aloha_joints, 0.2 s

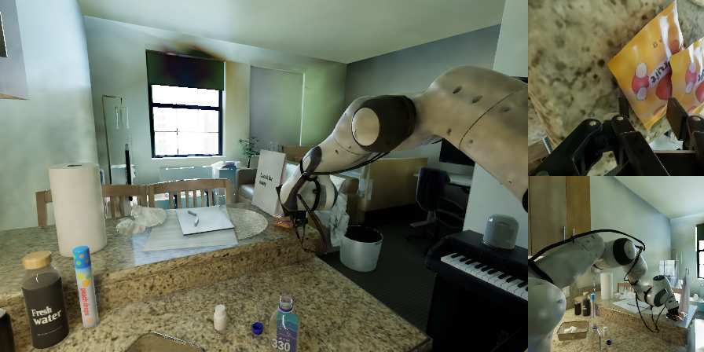R joints -2 54 -8 -85 16 173 84, 824 -158 144, 54 -13 -83, 81 -18 56, 42. Camera -4 465 539, 85 -49 -19, -49 -87 3
[-0.041, 0.949, -0.147, -1.483, 0.282, 3.015, 1.465, 0.47]

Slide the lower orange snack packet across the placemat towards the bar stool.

[-0.041, 0.923, -0.142, -1.528, 0.285, 3.045, 1.457, 0.47]
